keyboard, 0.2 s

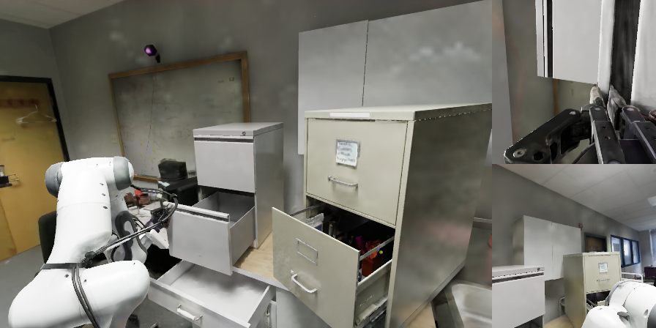R -393 472 1086, 50 -50 71, 24 86 45, 12. Camera 806, -1 24 97, 100 4 0

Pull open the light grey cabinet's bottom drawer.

> x12
